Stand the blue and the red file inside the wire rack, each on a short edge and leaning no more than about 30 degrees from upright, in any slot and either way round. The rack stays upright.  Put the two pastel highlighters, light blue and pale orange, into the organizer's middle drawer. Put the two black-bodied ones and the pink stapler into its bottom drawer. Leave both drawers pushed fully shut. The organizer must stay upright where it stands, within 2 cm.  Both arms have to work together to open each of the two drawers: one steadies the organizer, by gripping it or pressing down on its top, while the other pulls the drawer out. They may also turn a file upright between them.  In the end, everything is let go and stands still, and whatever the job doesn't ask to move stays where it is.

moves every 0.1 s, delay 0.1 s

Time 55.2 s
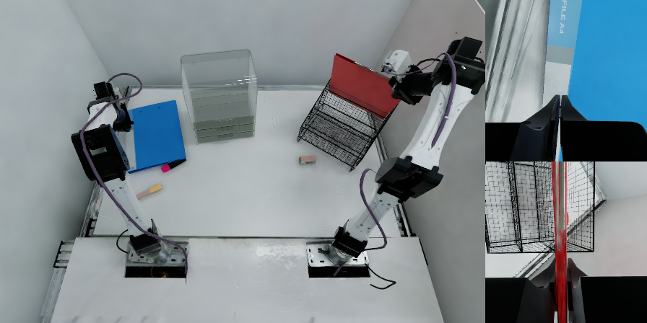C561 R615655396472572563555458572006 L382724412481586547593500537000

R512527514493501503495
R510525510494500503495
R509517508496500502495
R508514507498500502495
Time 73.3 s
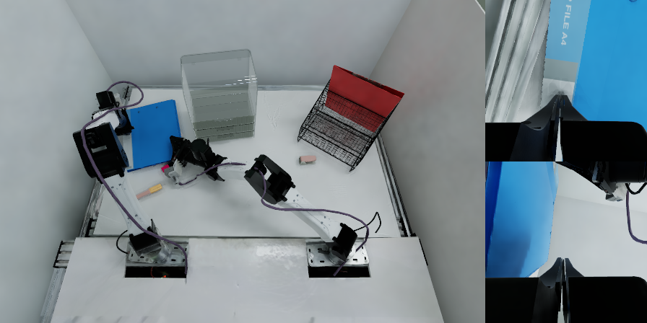C561 R426725398410515541480402493000 L377734415478583551593501538000

R501508499 L509510490495501497500
L509510490494501497500
L508510490495500497500
L509510490495500497500
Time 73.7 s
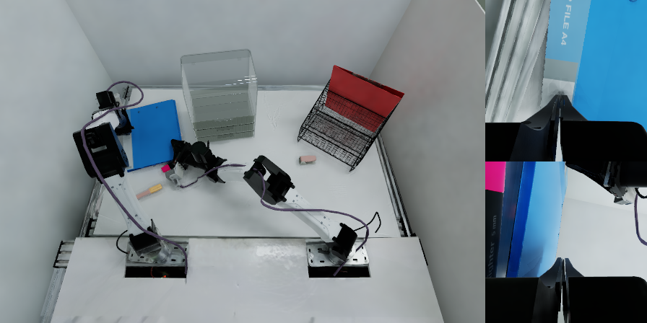C561 R427727397410517541479402494000 L377734415478583551593501538000

L509510490495500497500
R500498501 L508510490494500497500
L508510490495500497500
L509510490495501497500
L509510490495501497500
L508510490495500497500
L509509490495500497500
L509509490495500497500
L508510490494500497500
L508510490494501497500
L509509490495501497500
L509510490495500497500
R500498501 L509510490495500497500
R500498501 L509510490495500497500
R500497501 L508510490495500497500
R500497501 L508510490495500497500
R509497497 L509510490494501497500
R519496493 L509510490495501497500
R528495489 L509509490495501497500
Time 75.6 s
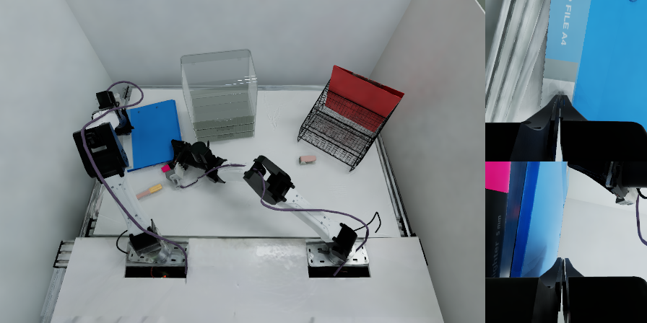C561 R428731396411520541476403496000 L377734415478583551593501538000

R530481488500500502500 L508510490495500497500
R528479489497500501514 L509510490495500497500
R527478492495500501510 L509510490495500497500
R518476497496500503509 L508510490495500497500
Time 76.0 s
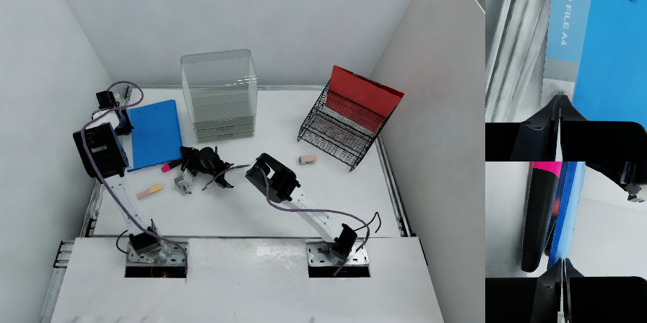C561 R437732392412525541472404500012 L377734415478583551593501538000

R515479499493500503515 L508510490494501497500
R513482498491500502516 L508510490495500497500
R512488496490500501540 L508509490495500497500
R510490496491500500531 L509510490495500497500
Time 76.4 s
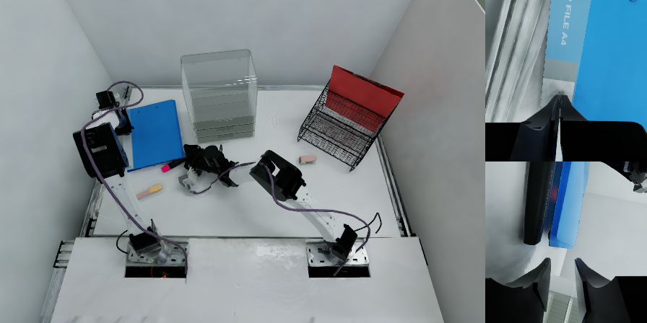C561 R442732391413529540472404507033 L377734415478584551593501538000

R505492497494499501522 L509510490495501497500
R503496497496499501500 L508510490495500497500
R502498498498498501500 L509510490494500497500
R500498499 L508509490495500497500
